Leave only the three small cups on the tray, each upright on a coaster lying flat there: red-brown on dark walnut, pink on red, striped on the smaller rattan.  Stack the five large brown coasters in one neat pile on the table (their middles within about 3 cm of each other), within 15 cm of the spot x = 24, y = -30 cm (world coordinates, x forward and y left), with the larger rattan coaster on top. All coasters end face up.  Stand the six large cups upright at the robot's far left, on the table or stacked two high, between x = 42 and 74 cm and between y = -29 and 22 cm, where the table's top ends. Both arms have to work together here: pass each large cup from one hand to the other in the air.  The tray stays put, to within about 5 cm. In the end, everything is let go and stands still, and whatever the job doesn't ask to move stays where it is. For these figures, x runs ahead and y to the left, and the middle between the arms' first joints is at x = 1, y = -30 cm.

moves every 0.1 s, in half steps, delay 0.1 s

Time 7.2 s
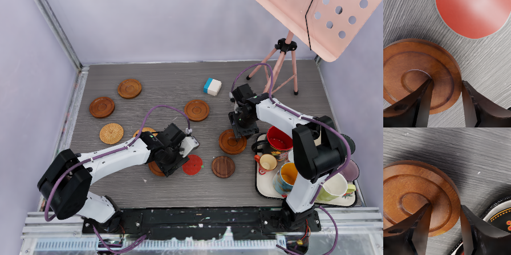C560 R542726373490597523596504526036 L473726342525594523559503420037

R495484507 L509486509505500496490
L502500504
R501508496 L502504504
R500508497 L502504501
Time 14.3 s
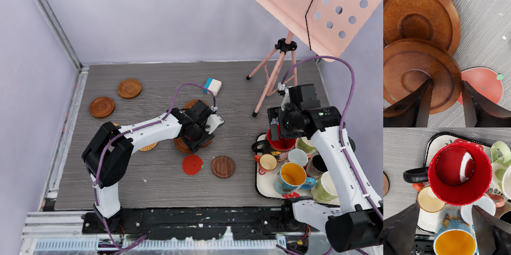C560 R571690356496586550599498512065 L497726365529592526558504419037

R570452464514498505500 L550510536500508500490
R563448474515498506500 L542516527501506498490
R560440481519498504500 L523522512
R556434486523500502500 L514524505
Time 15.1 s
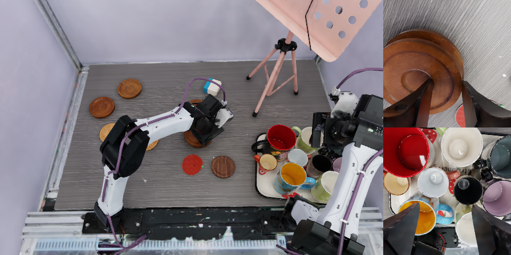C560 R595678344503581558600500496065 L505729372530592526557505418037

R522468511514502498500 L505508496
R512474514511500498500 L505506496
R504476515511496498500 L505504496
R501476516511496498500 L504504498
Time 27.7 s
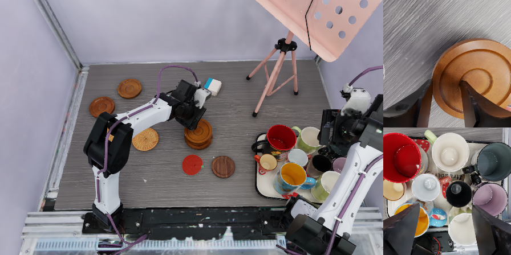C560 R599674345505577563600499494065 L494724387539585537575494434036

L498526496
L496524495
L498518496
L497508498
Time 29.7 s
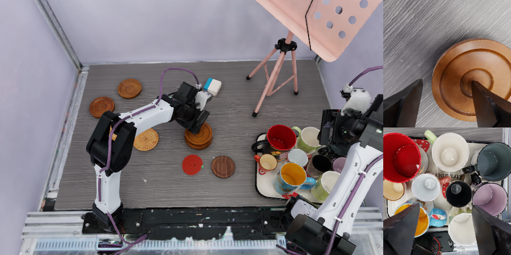C560 R599674345505577563600499494065 L494727386538586535575494434062

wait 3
L500492503
L504486508
L503462510
L502440514502498501500
L471426541506486502500
L441422566512474501500
L398438594513460502500
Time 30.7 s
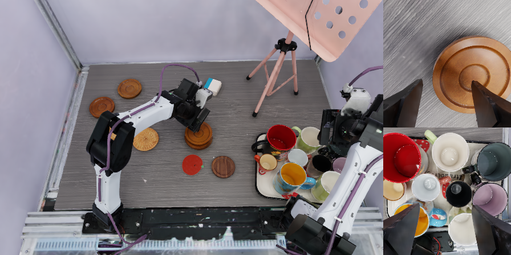C560 R599674345505577563600499494065 L493724387536587534576494435062

L362446620518448503500
L350444631522444501500
L353446631522444501500
L359452625522444501500
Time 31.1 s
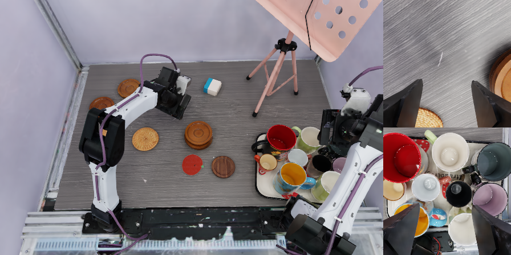C560 R599674345505577563600499494065 L473721400525587543588498452062

L363456626522444501500
L361464619519444501500
L358466620519444501500
L370462613519448501500
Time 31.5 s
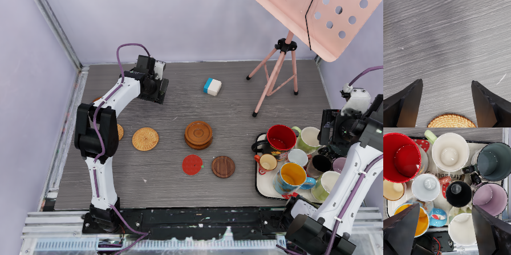C560 R599674345505577563600499494065 L452719416511584553597502476062

L381462604517452500500
L412462585517464500500
L436462572516472499500
L464464548513482499500
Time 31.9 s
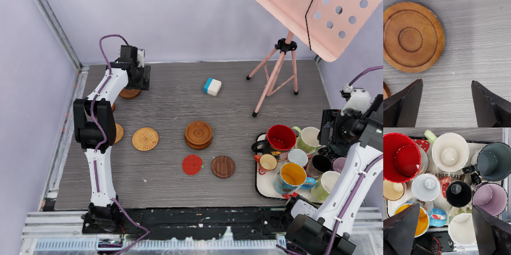C560 R599674345505577563600499494065 L435718430500581559600504495062

L478464534511486498500
L486466520510490500500
L487468518508490499500
L486466520510490500500
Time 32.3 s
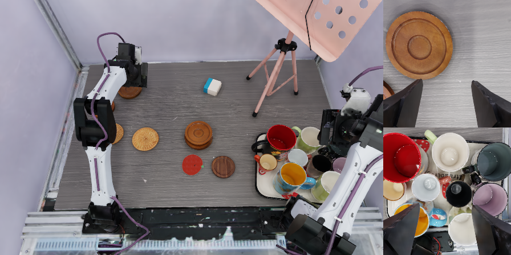C560 R599674345505577563600499494065 L433718433498580559600504497062

L486466520510490500500
L487470518510492500500
L489480512506494499500
L493490507
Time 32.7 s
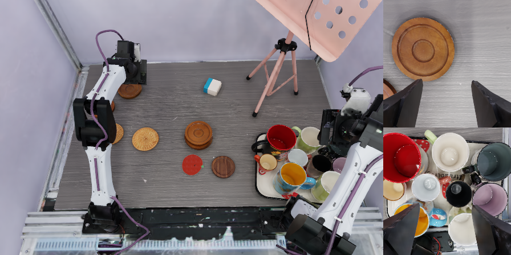C560 R599674345505577563600499494065 L433715435497579562600504500062

L497492505
hold
L502506497
L502508497
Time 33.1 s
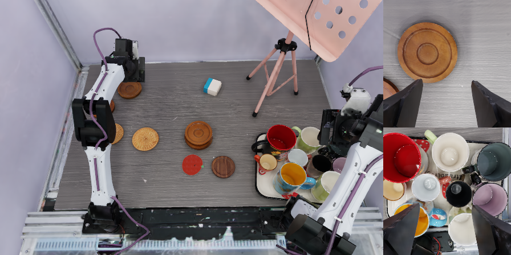C560 R599674345505577563600499494065 L432713436496577563600504502062

L502508497
L502506497
L501506498
L501506498
L501504498
L501504498
hold
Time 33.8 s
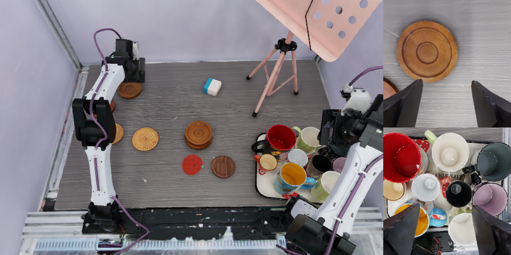C560 R599674345505577563600499494065 L432714436496578562600504502062

hold
L501512516506500499500
L498524533510502500500
L495552545511502498500
L490576552510502500500
L489586543506500499500
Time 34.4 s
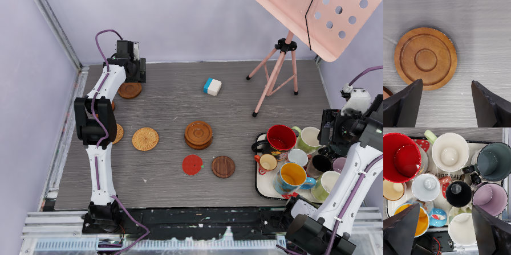C560 R599674345505577563600499494065 L432718439496577564600504502062

L490584532
L495566514500502500500
L497550500497502500500
L499526502
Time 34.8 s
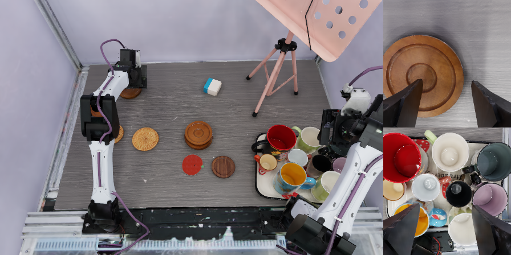C560 R599674345505577563600499494065 L430731442495578562600504503062

L499514502
L499508502
L499506502
L499506502
L499506502
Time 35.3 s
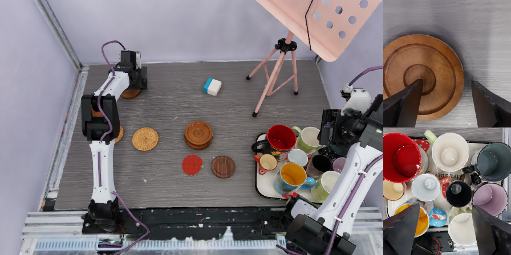C560 R599674345505577563600499494065 L430733442495578562600504503062

L499506502
L499504502
hold
L500504497
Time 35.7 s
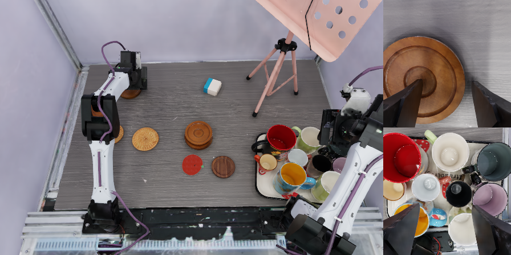C560 R599674345505577563600499494065 L430733442495578563600504503062

L502504497
L501504496
L501504496
L501504496
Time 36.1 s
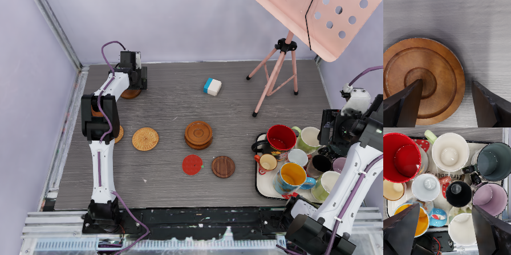C560 R599674345505577563600499494065 L430733443495577563600504502062

L501504496498500499461
L501502496498500499461
L502504494498500499472
L503506492496500499488
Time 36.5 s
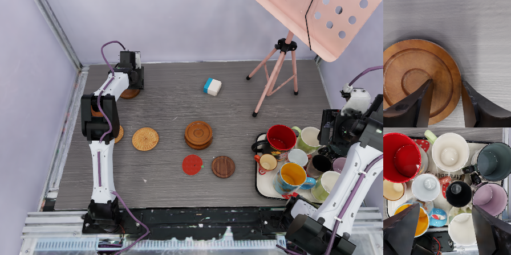C560 R599674345505577563600499494065 L429733443495577564600505502036

L503466492498500499488
L503426495503500500488
L503422492498500499490
L501418491496500499490
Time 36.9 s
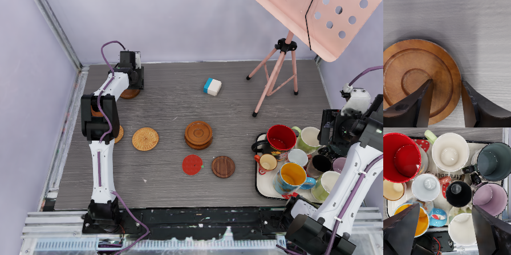C560 R599674345505577563600499494065 L429733442495578563600505502036

L503418500
L501422513510498500490
L502430518514498500490
L501434523514498500490
